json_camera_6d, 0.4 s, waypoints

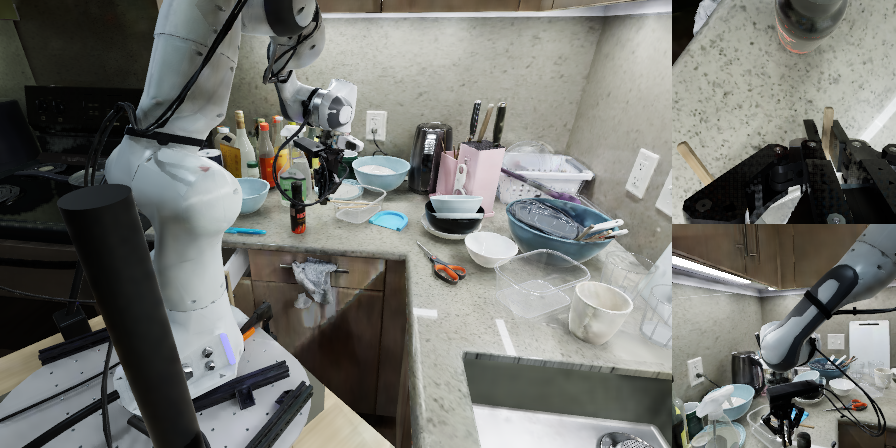R -42 -74 1120, -19 92 35, -51 -40 76, 14. Camera 544, 0 -88 -47
{"arm": {"position": [-0.042, -0.074, 1.120], "rotation": [-0.836, 0.034, -0.547, -0.513, -0.400, 0.760], "gripper": 0.014}}

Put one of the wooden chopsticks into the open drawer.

{"arm": {"position": [-0.041, -0.072, 1.128], "rotation": [-0.836, 0.038, -0.548, -0.515, -0.402, 0.757], "gripper": 0.000}}
